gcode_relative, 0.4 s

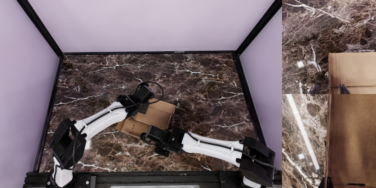R 163 -27 33, 6 18 -98, 94 -35 -1, 3. L 370 65 83, 46 -14 -88, -36 -93 -3, 25. Camera 40 58 908, 42 0 -91, -1 -100 -1

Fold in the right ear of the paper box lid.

T1 G91 G1 X0.0 Y0.0 Z0.0 A0.0 B0.0 C0.0 S1.7
T2 G91 G1 X-16.4 Y15.2 Z10.5 A-8.4 B2.9 C-1.9 S35.0
